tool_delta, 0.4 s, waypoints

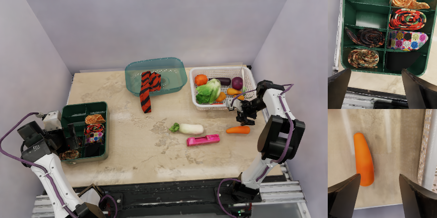R 376 869 459, -40 91 7, 6 -5 100, 66. L -418 770 292, -14 78 61, 97 -1 23, 86. Camera 961, -1 86 51, 100 1 0

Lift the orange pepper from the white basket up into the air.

R542557441490517486501 L500500500
